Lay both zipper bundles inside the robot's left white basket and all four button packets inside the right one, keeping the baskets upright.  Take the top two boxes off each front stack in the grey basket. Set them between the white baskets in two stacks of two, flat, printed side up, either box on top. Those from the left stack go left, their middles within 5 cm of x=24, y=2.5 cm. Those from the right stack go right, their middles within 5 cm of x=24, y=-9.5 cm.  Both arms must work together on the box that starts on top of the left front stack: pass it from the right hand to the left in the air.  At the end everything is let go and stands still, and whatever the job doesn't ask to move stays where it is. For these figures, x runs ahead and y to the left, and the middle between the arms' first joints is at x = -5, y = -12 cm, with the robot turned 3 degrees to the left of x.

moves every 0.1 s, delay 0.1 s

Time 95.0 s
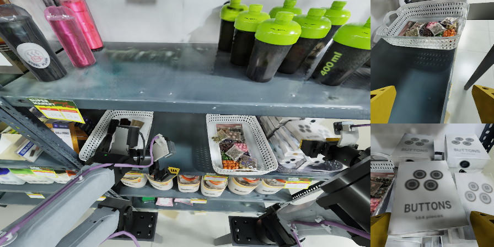C547 R623606335494548587600500507093 L492616320581549531527514405092

R495500506500497500500
R499498502501499500460
R499498501501499500460
R498498501501499500460
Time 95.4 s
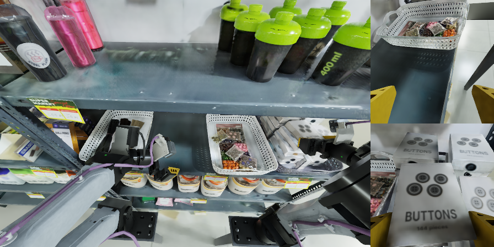C547 R622607337492549587600500509087 L492616320581549531527514405092

R498498501501499500460
R499498501501499500460
R499489500504499501490
R499481500507499501490
R499473498510499501490
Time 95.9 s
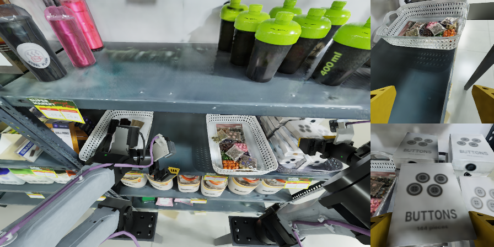C547 R622606337492549587600500509087 L492616320581549531527514405092

R498467497513498502490
R497468497512498501490
R497472498510498499490
R496477499508498499490
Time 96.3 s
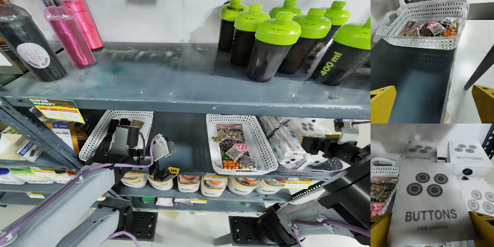C547 R622604337491545589600502509087 L492616320581549531527514405092

R497480499507498499490
R497482499507498499490
R497482499506498499490
R498484499505499498490
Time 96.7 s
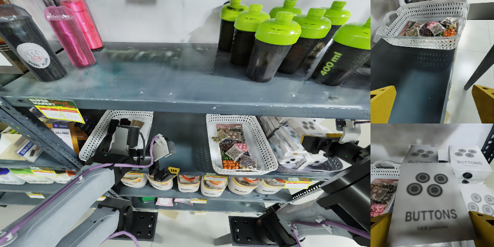C547 R622602337490542590599503510087 L492616320581549531527514405092

R499489499504499499490
R499495500
hold
R501502500
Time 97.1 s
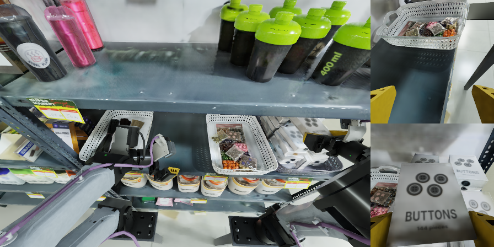C547 R621598337489538592599501511087 L492616320581549531527514405092

R501502500
R501502500
R501502500
R501502500
R501502500
R501502500
R501502500
R501502500
R479503497501494499490
R457503494503488498490
R435507492503483497490
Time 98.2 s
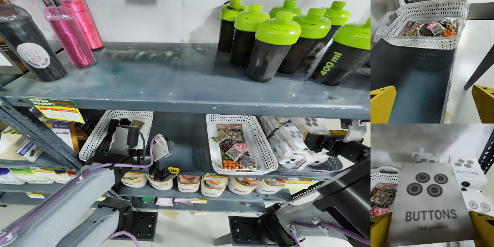C547 R620597336489538592599499512087 L492616320581549531527515405092

R419511491502481499490
R412514493500478500490
R412517493498477501490
R415519490497476501490
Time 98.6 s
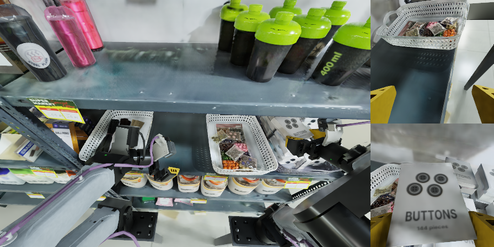C547 R600598335475536590595492529087 L492616320581549531527515405092

R415521488496476502490
R416521483496475502490
R418522480496474501490
R422523477496472500490
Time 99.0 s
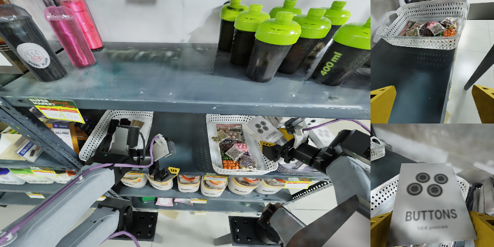C547 R574600334454536581584488553087 L492616320581549531527515405092

R425525475496471499490
R430527474495470498490
R436528473495471497490
R444531476494471494490
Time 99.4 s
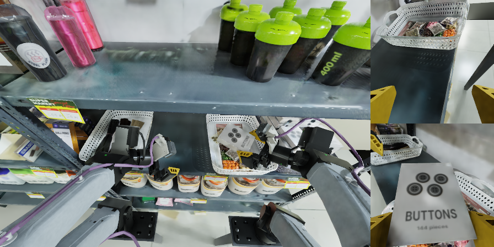C547 R551604329430537562561486578087 L492616320581549531527515405092

R450535479495472491490
R454537482490473493490
R457537483487474494490
R464530490487478495490
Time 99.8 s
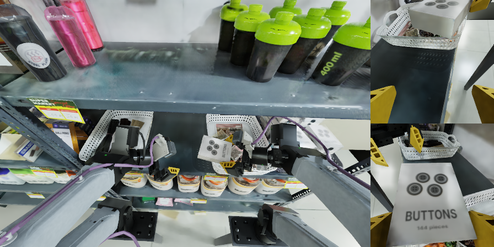C547 R533611323416542533532491594087 L492616320581549531527515405092

R470518497491482496490
R483507503497489497490
R492504501499494497490
R498504497500497497490
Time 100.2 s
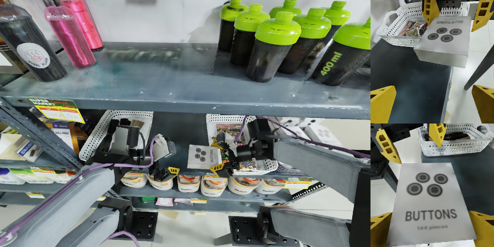C547 R524617322412546513515501599087 L492616320581549531527515405092

R498505495499498497490
R498506494499498498490
R498506494499498498490
R499505495
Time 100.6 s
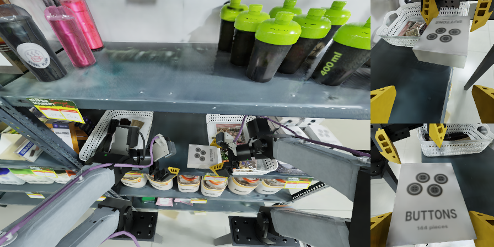C547 R523617322412547512514500599087 L492616320581549531527515405092

R500505496
R500504496
R500504496
R500503496
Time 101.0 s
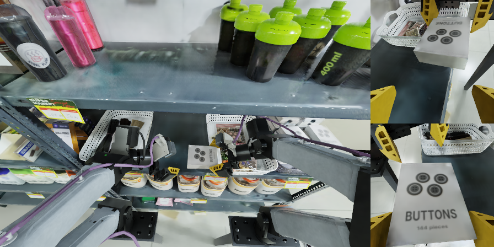C547 R523617322413548512513498599087 L492616320581549531527515405092

R500503496
R500503496
R500502497
R500502497
R500502497
R500502497
R500501498
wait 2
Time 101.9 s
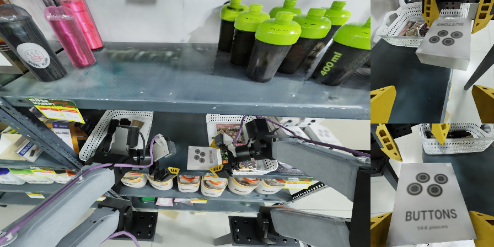C547 R523618322413548511513500599087 L492616320581549531527515405092

hold
L513501499496505500500
L526503498491510501500
L531502500490512501500
L528498507491510502500
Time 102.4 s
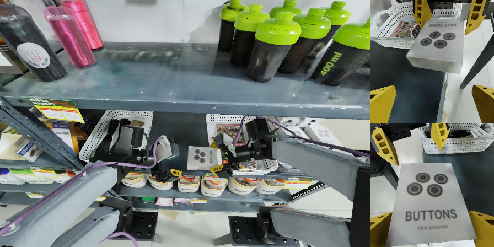C547 R523618321413548511513500599087 L496618318583552521520509402092

L518492514496504501500
L512489517
L508492515499500500500
L507494514
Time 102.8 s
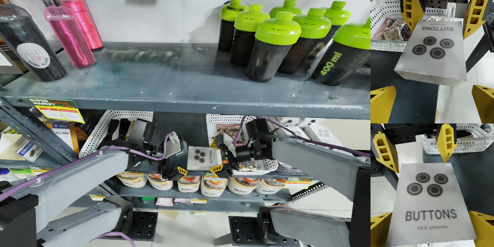C547 R523618321413548511513500599087 L501619319583555512513502401092

L508494513
L508494511499500500500
L510493511499501500500
L511493512499502500500
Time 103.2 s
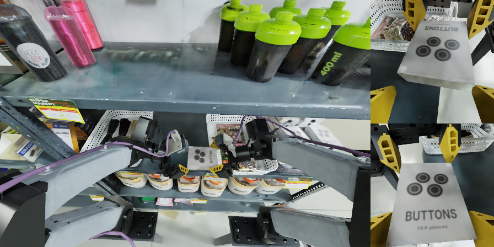C547 R523618321413548511513500599087 L502620321582556511512501401092

L512494511
L512494510499503500500
L514492506500504499500
L516492503500505499500
